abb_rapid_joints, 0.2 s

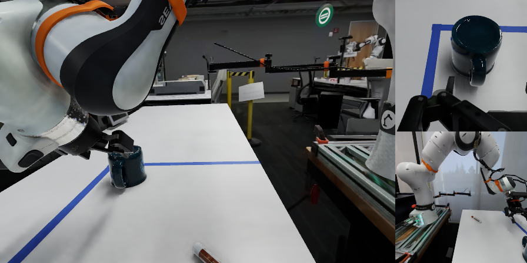R joints 7 44 11 -96 -61 108 -41, 637 3 128, 5 -76 -65, -100 -8 1, 88. Camera 374 436 310, 11 -95 -28, -99 -11 -4
MoveAbsJ [6.7,44.2,11.2,-95.6,-61.4,108.5,-41.3], vmax, fine, tool0;
g_MoveTo 88.0;

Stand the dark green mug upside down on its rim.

MoveAbsJ [6.7,44.6,11.1,-95.2,-61.5,109.0,-41.1], vmax, fine, tool0;
g_MoveTo 87.6;
